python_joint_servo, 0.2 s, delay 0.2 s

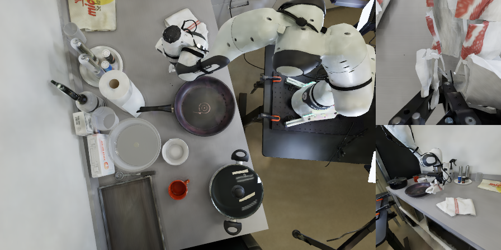R joints -7 43 -5 -100 1 143 -28, 640 -141 62, -2 -4 -100, -29 96 -3, 33. Camera 554 298 1185, 1 -13 -99, -100 -8 0
arm.servo_j([-0.127, 0.758, -0.092, -1.749, 0.025, 2.504, -0.496])
arm.gripper.move(0.033)

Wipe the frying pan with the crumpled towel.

arm.servo_j([-0.160, 0.869, -0.053, -1.678, 0.060, 2.558, -0.530])
arm.gripper.move(0.000)
